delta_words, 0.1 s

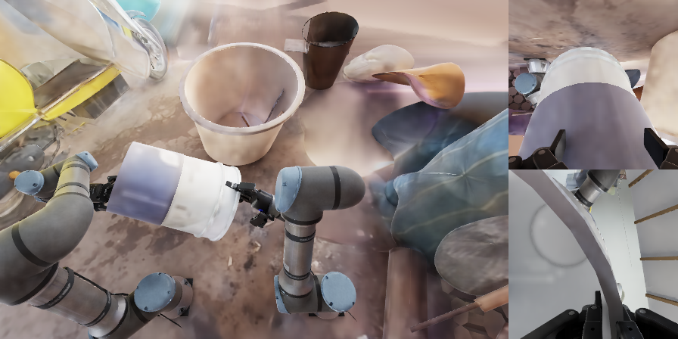R -112 714 415, -86 -46 23, 47 -88 -3, 8. L -507 795 431, 98 17 7, -7 -2 100, 88. Camera 1058, -2 83 56, 100 2 0

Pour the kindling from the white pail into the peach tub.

R left 18 down 33 away 3 tipnear 1 tipright 4 close 8 L left 13 down 58 near 2 tipnear 2 cw 1 tipright 4
